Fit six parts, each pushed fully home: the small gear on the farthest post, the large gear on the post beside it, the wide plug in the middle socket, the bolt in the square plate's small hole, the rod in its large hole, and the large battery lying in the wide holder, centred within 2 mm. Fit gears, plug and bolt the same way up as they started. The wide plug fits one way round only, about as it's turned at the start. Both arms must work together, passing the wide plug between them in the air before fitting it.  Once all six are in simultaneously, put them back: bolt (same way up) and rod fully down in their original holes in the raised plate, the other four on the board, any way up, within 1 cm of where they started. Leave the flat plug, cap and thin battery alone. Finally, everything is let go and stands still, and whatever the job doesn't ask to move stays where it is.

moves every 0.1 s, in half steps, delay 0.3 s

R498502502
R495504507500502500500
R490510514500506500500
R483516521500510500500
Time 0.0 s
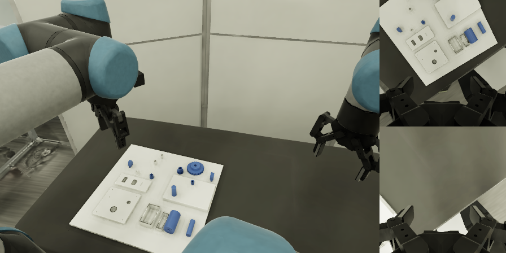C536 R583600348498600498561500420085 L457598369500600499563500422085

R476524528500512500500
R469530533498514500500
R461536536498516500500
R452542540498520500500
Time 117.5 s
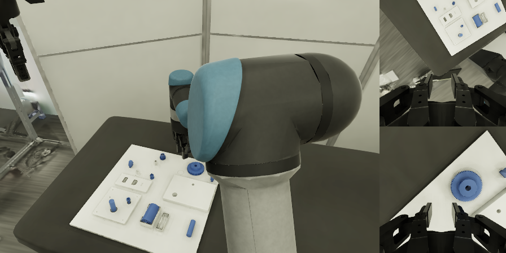C536 R494658423500600500548500412032 L412559377499600499563500422030

R488512500
R500510498
R500510498
R500506498
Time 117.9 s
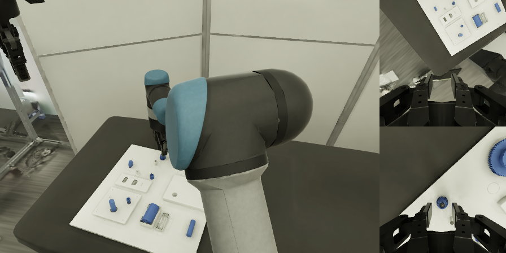C536 R478661429500600500548500412032 L412559377499600499563500422030

hold
hold
hold
R500508500
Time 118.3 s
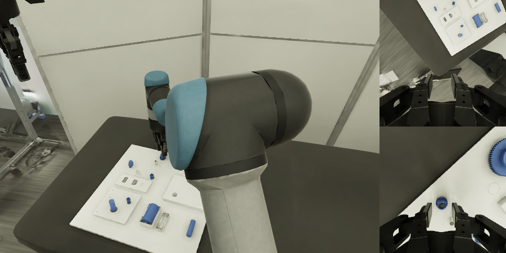C536 R478662429500600500548500412032 L412559377499600499563500422030

R500514500
R500518500
R500518500
R500514500
R500512498
R500506498
R500504498
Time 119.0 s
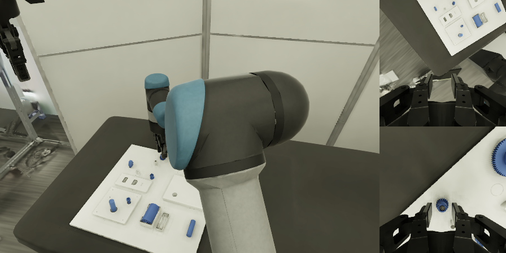C536 R478664429500600500548500412032 L412559377499600499563500422030

hold
hold
R502502498500500500468
R502502500500500500468
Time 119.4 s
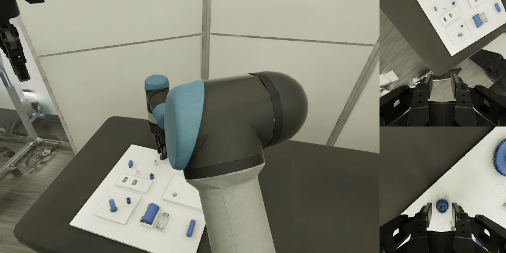C536 R478665429500600500548500412032 L412559377499600499563500422030

R500500500500500500471
R500498500500500500485
R500500500500500500486
R500500500500500500486
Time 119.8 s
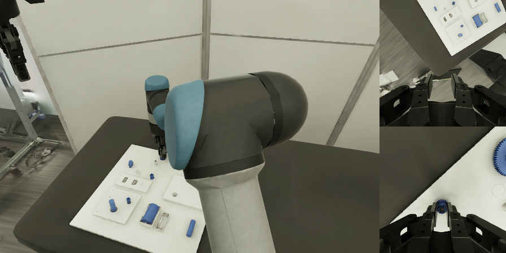C536 R478666429500600500548500412015 L412559377499600499563500422030

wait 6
R500498502
R500496502
R500492502
R500488502
R499482504
R499476504
R499472504
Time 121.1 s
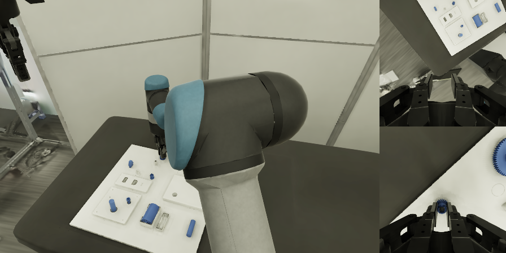C536 R478665429500600499548499412014 L412559377499600499563500422030

R500470502
R511454490502484500490
R523436478502468500490
R519448481502472500490
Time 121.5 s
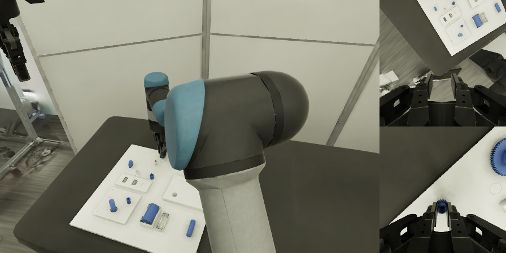C536 R478662429500600499548499412014 L412559377499600499563500422030

R509474493502488502490
R502494502
R502494500
R502494500
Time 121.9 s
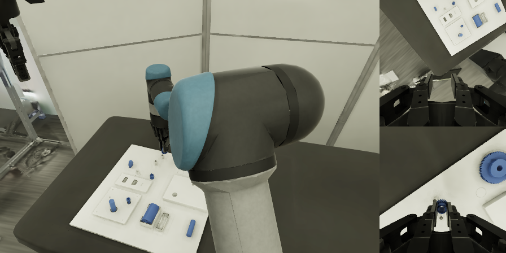C536 R480655427500600499560499420014 L412559377499600499563500422030

R502492500
R500496500
R500496500
hold
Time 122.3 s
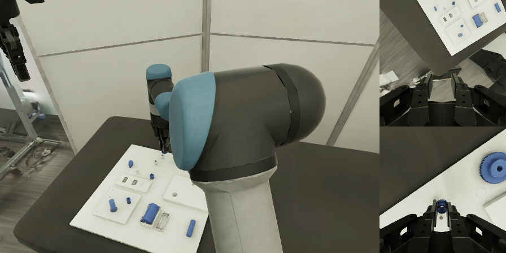C536 R480655427500600500560500420014 L412559377499600499563500422030

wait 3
R509506493500498500490
R532518473500490500490
R558532446500482500490
R575540425500476500490
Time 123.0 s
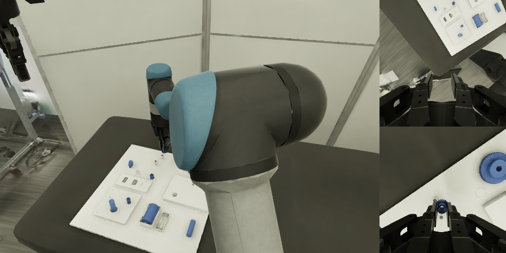C536 R481655426500600500560500420014 L412559377499600499563500422030

R571538422500478500490
R551528441500484500490
R524512474500492500490
R505502495
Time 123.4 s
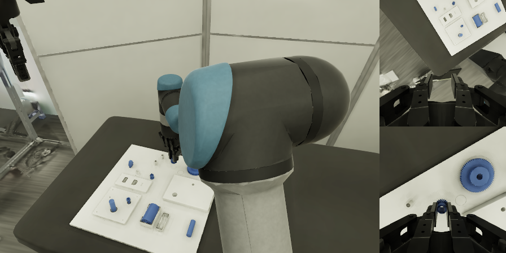C536 R491660416500600500569500427014 L412559377499600499563500422030

hold
hold
hold
R500504500
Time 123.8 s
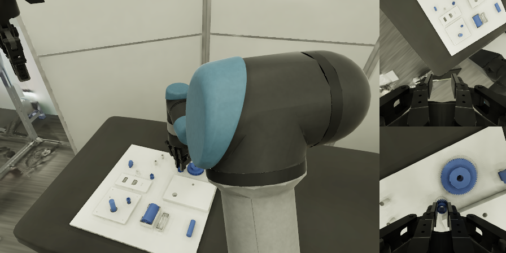C536 R495663411500600500572500431014 L412559377499600499563500422030

R502508500
R500512500
R500512500
R500514500
R500514500
R500514498
R500512498
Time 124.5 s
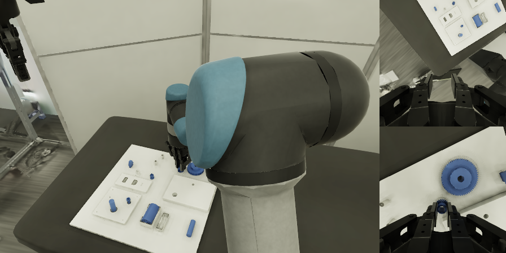C536 R495663411500600500572500431014 L412559377499600499563500422030

R500512498
R500512498
R500510498
R500510498
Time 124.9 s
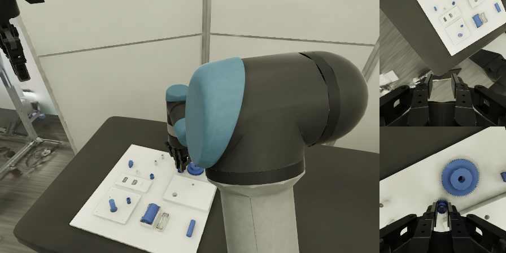C536 R495664411500600500572500431014 L412559377499600499563500422030

R500510498498500498518
R500506500500500500518
R500500500500500500518
R500498500500500500508
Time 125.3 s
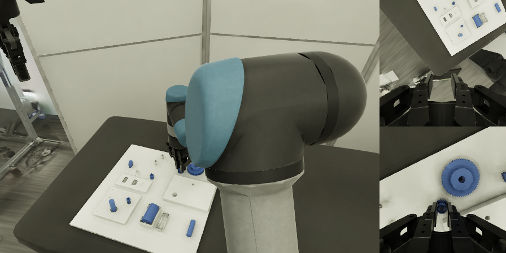C536 R495665411500600500572500431014 L412559377499600499563500422030

R500486500
R500476502
R491456493502502500500
R482440487502504500500
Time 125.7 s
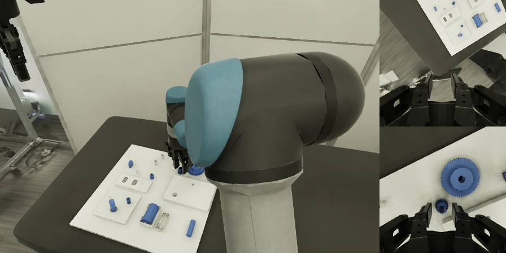C536 R495666411500600499572499431032 L412559377499600499563500422030

R468428477
R461428472
R473450480
R489474494
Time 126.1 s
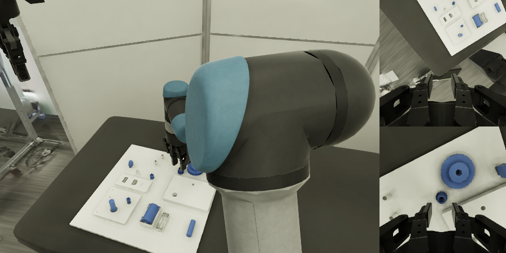C536 R493657408500600499571499430032 L412559377499600499563500422030

R500490502
R500492502
R500492502
R500492502
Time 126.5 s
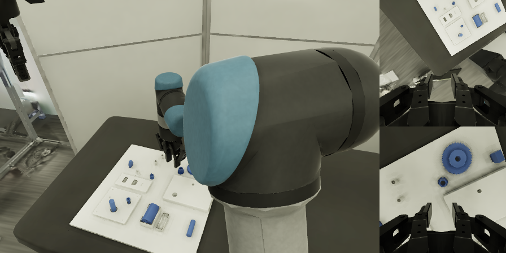C536 R489652406500600499571499430032 L412559377499600499563500422030

R500494502
R500496502
hold
R453508469
R354534395
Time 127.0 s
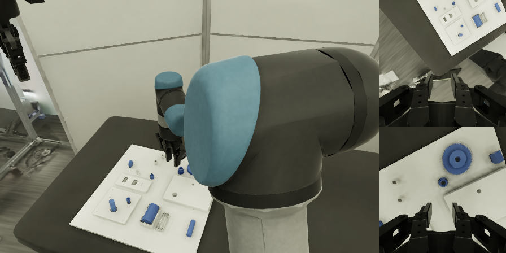C536 R489652406500600500571500430032 L412559377499600499563500422030

R277558317
R338548358
R400536394
R465520457
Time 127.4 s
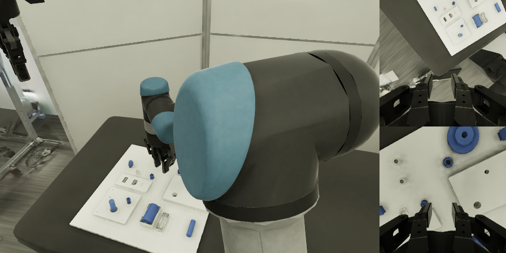C536 R474654395500600500571500430032 L412559377499600499563500422030

R474518466
R501510496
R501510496
R502506498
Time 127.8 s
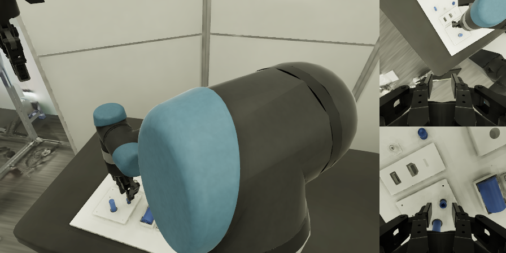C536 R455659377500600501571501430032 L412559377499600499563500422030

R500504498
hold
hold
hold
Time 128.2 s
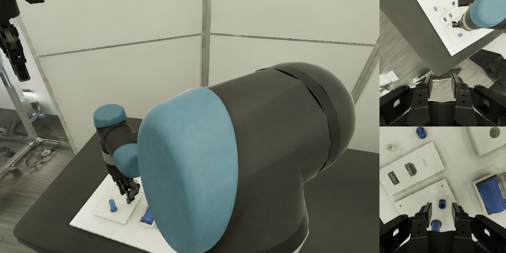C536 R455660377500600500571500430032 L412559377499600499563500422030

hold
R500508500
R502516500
R500520500
R500518500
R500512500
R500508500
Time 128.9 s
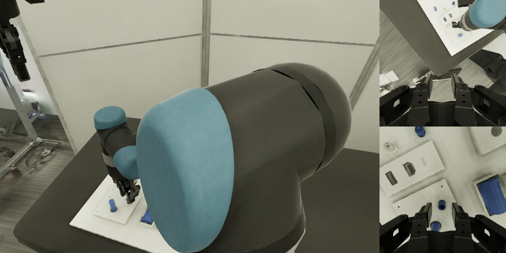C536 R455662377500600500571500430032 L412559377499600499563500422030

hold
hold
hold
hold
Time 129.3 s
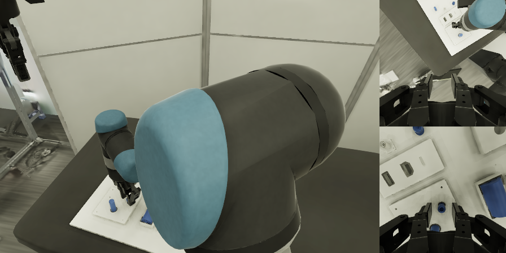C536 R455664377500600500571500430032 L412559377499600499563500422030

R500500500500500500468
R500500500500500500468
R500500500500500500471
R500500500500500500486
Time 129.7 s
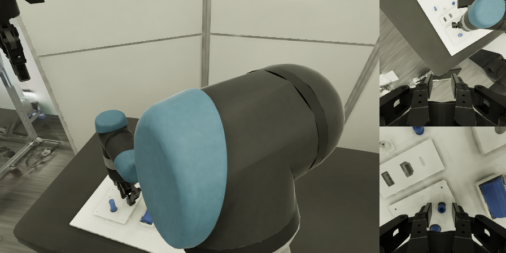C536 R455664377500600500571500430031 L412559377499600499563500422030

R500500500500500500488
R500500500500500500488
R500500500500500500488
hold
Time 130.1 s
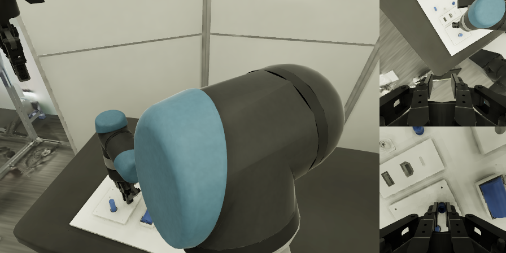C536 R455664377500600500571500430012 L412559377499600499563500422030

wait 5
R500498500
R500496502
R500492502
R498488502
R498484502
R498480502
R511458506493514495490
R522440511484526488490
R539426516477536483490
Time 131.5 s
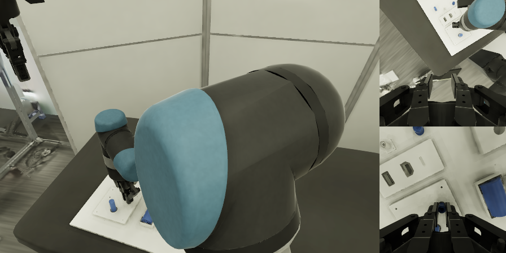C536 R455663377501600499571499430012 L412559377499600499563500422030

R546426519477536483490
R533450515489522492490
R514472510498510498490
R501490504
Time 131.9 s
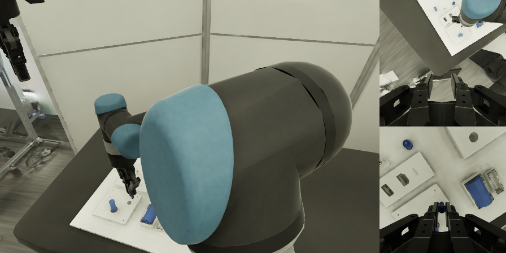C536 R460655378507599488559486420012 L412559377499600499563500422030

R501490504
R498490502
R499490504
R500492502
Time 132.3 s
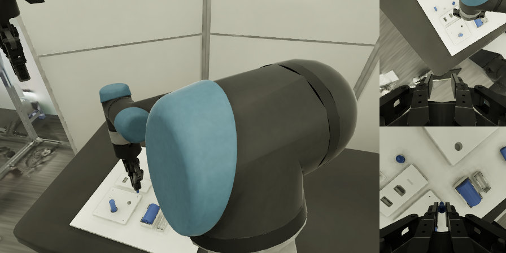C536 R463651379509598483553481417012 L412559377499600499563500422030

R500494502
hold
hold
hold
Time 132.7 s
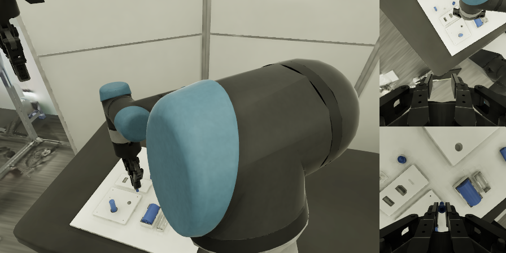C536 R463650380509598484553482417012 L412559377499600499563500422030

hold
R553512528497504496490
R668538579491514491490
R776560606484522488490
R708548571489516492490
R643536534491510495490
